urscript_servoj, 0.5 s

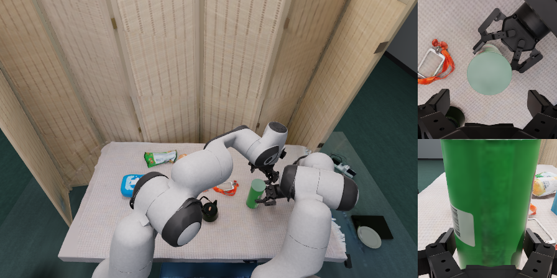R joints -12 36 -17 -120 64 85 153, 456 -254 107, -1 97 -26, 100 1 0, 69. L joints -33 23 -18 -91 7 113 -51, 452 -244 283, -1 0 -100, -71 -70 1, 85. Camera -96 21 1134, 68 -2 -73, -1 -100 2
servoj([-0.2103, 0.6295, -0.2969, -2.0940, 1.1188, 1.4823, 2.6725]) # right
rq_move(47) # right
servoj([-0.5773, 0.4066, -0.3079, -1.5804, 0.1260, 1.9652, -0.8937]) # left
rq_move(0) # left

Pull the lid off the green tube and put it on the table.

servoj([-0.2082, 0.6320, -0.2994, -2.0904, 1.1220, 1.4778, 2.6725]) # right
rq_move(167) # right
servoj([-0.5791, 0.4533, -0.3041, -1.6061, 0.1403, 2.0348, -0.8996]) # left
